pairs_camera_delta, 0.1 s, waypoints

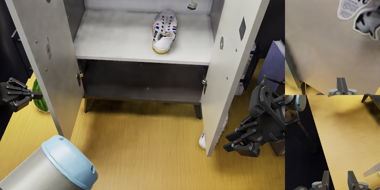R 229 124 755, -56 42 71, 38 -64 67, 32. L -328 2 911, 79 6 61, 40 69 -60, 0. Camera 1039, 0 -65 -76

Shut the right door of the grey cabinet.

R: position x=+41 y=-20 z=+37 rotation rx=+7.4 ry=-0.7 rz=+7.9 grip=-32 | L: position x=+0 y=+0 z=+0 rotation rx=+0.1 ry=+0.0 rz=-0.1 grip=-1
